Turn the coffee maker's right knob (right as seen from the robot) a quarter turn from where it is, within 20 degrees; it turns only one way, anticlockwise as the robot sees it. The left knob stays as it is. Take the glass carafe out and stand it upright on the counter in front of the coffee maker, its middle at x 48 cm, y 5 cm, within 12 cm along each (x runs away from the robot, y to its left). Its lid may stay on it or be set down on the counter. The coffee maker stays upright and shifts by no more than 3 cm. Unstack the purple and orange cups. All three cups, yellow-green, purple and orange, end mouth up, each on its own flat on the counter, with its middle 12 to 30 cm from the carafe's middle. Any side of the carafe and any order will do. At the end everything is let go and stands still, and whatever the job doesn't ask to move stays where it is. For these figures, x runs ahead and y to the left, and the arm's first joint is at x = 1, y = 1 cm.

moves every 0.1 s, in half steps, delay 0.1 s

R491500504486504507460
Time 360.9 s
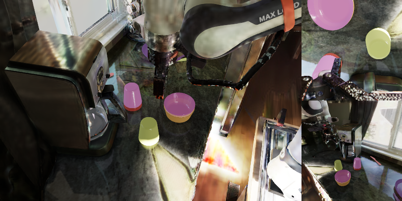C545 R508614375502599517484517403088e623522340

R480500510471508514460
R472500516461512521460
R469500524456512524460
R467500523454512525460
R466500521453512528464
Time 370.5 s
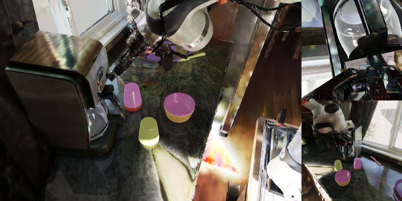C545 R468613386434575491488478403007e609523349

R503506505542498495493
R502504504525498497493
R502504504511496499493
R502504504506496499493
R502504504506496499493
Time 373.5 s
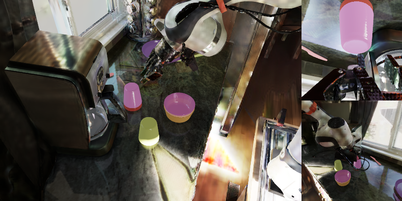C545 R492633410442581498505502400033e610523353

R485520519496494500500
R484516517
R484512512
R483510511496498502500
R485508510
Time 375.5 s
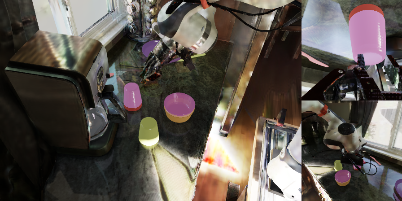C545 R491639416443582494510500400033e602525356

hold
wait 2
R484518495500498500540
R465538493500498500540
R454558492499498498540
R448568494501500497540
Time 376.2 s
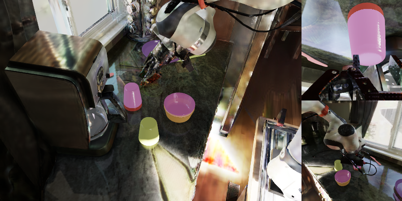C545 R490641415442581494510500401048e600526356

R453564499501500497536
R458556501503500496527
R466544503503500496518
R471534505502500499510
R475528503
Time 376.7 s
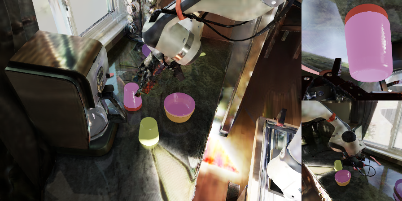C545 R483651414443582493511499401088e588530357

R479524503
R483522502
R485520501
R486520503
R487518502
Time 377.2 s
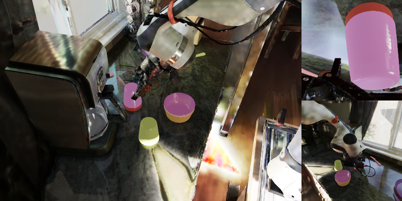C545 R480654414443582493511500401088e584532357

R490514503
R495510503
R497506504
R497504504
R499502503
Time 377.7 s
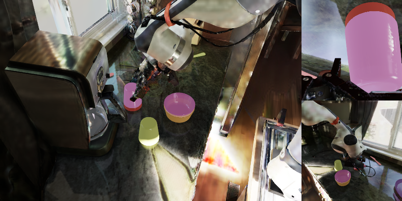C545 R479656414443582493511500401088e582533357

R499504503
R499504503
R500502504
R500502504
hold
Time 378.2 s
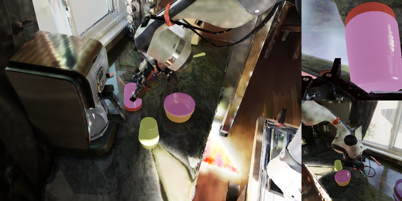C545 R478656414443582493511499401088e582533358

hold
hold
hold
hold
hold
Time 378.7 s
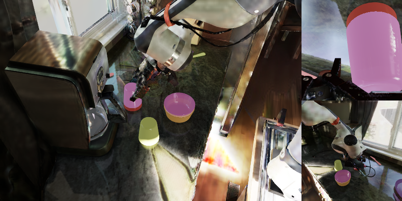C545 R478656414443582494511500401088e582533358

R502500499500500500460
R502500499500500500460
R502500499500500500460
R502500499500500500460
R502500499500500500460
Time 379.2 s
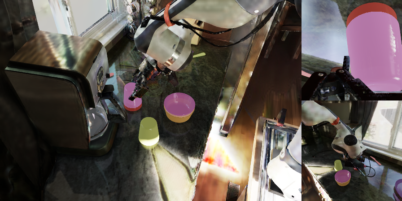C545 R478656414443582494511500401066e582533358

R502500499500500500460
R502500499500500500460
R502500499500500500460
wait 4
R502458499
R502418499
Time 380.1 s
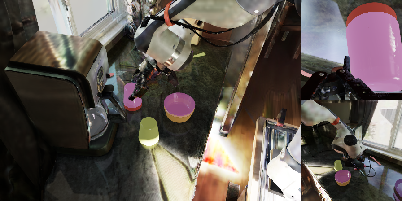C545 R478656414443582494511500401065e582533358

R501378497
R502350495
R515360495490510494490
R532384493481516485490
R548438498471522474490
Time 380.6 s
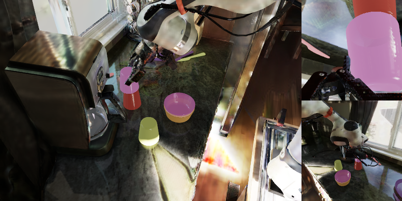C545 R476637417444583496510502400065e591528356

R556482506468526467490
R556512515465530461490
R551526522466532459490
R547528528465534457490
R543532532467534456490
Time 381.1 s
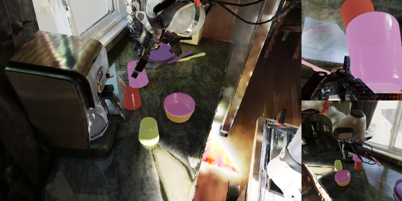C545 R485633418458590488493483402065e596527357

R542532535467534456490
R541532538469532455490
R541532538470532452490
R542532540470532452490
R544530539470534452490
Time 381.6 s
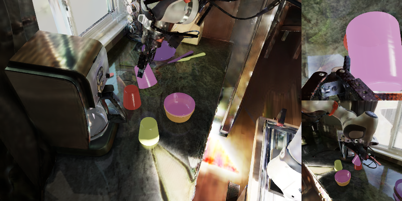C545 R492638422475593475470468410065e589531361

R545530540470534452490
R545530540469534451490
R545528540469532451490
R542528540469532451490
R539526539470534452490
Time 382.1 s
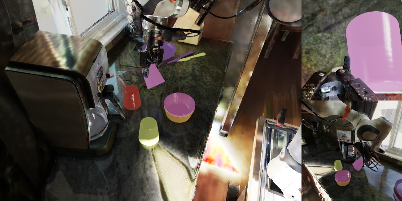C545 R500644426491591460447462425065e578538368

R539526539470534452490
R538524537470534452490
R541524538469534451490
R538522537469534451490
R538522537469534451490
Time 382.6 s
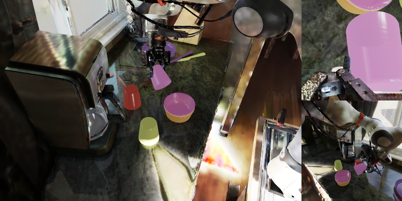C545 R507649431503582443425464444065e570550379

R538522537469532451490
R538522537467532452490
R537522535467532452490
R538522537467532452490
R540522536469530451490
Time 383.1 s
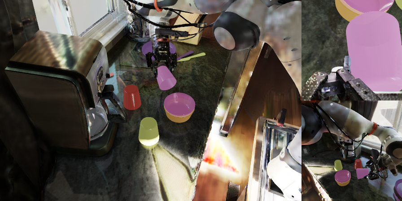C545 R514654436508568427409475466065e566567393

R540522536469530451490
R539520534469528451490
R529514528478520460490
R524516522485512470490
R516518514493506477490
